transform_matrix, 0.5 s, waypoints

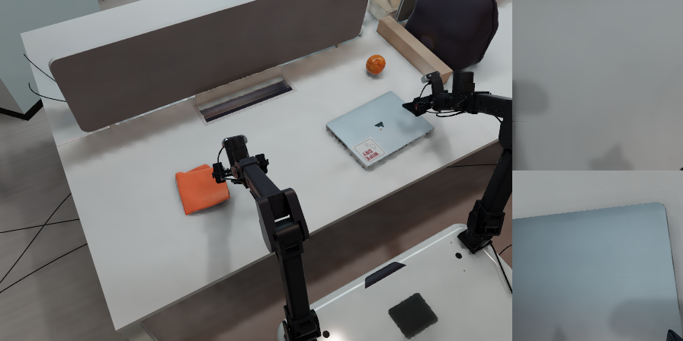R 469 -443 103, 77 20 -61, 9 -97 -21, 88. L 523 213 72, 57 -21 -80, -27 -96 6, 88. Camera -157 526 1115, 51 -28 -82, -47 -88 1
right matrix: 0.638 0.088 0.765 0.469 -0.107 -0.974 0.201 -0.443 0.763 -0.210 -0.611 0.103; gripper: 0.088
left matrix: 0.776 -0.272 0.569 0.523 -0.184 -0.961 -0.208 0.213 0.603 0.057 -0.796 0.072; gripper: 0.088

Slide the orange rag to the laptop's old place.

right matrix: 0.716 0.109 0.689 0.505 -0.094 -0.964 0.250 -0.466 0.692 -0.244 -0.680 0.073
left matrix: 0.791 -0.274 0.547 0.532 -0.207 -0.961 -0.183 0.269 0.576 0.031 -0.817 0.068
